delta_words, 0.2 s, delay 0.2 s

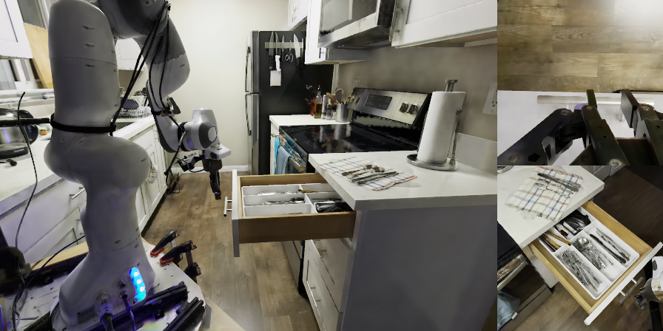R -132 451 885, 10 100 0, -8 1 100, 30. Camera 361, -1 34 94, 100 1 0

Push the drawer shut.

R left 4 down 41 near 9 cw 1 close 1
